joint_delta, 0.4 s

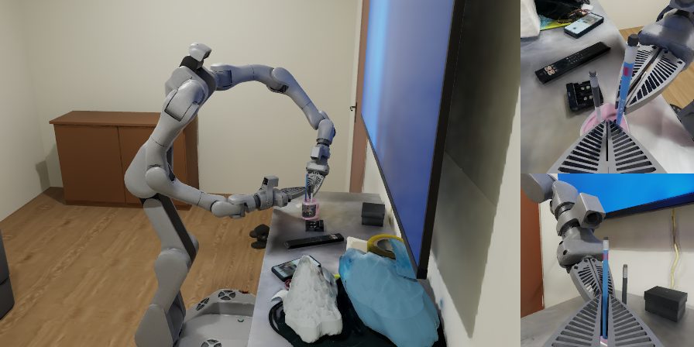R joints -84 0 -10 -100 -6 23 28, 443 47 129, 79 62 -1, 62 -79 -1, 6. L joints -44 39 141 -74 -58 -23 -50, 473 66 95, -19 -64 -74, -96 29 0, 0. Base. Camera 460 -1829 887, -10 93 -34, 99 11 0

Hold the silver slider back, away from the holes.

R505499502516502511499494 L500501502498500504502501 B500500500
